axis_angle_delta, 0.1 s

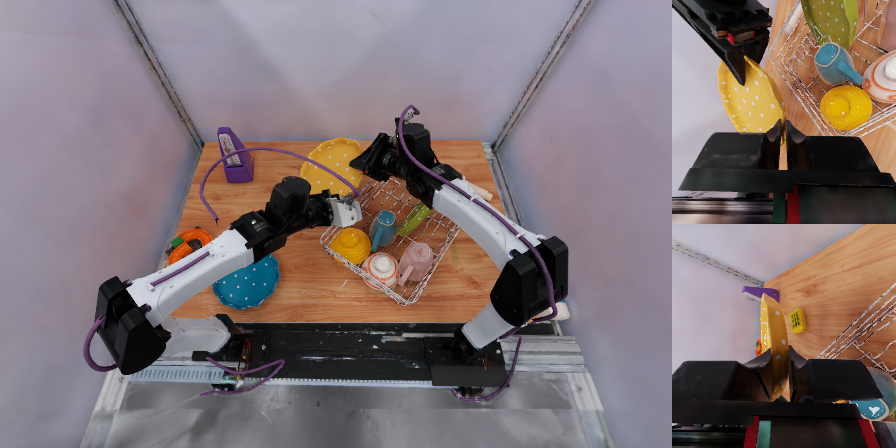R 416 -24 266, 71 57 -41, 11 -66 -74, 19. L 314 40 239, 62 -65 -44, -72 -23 -66, 6. Camera -113 11 855, 51 3 -86, 2 -100 -2

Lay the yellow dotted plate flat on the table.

right position: 0.0 0.0 0.2; rotation: 0.95 0.29 0.07 0.5; gripper: 5.8
left position: -0.1 0.0 -0.2; rotation: 0.50 0.87 -0.02 0.4; gripper: 0.0
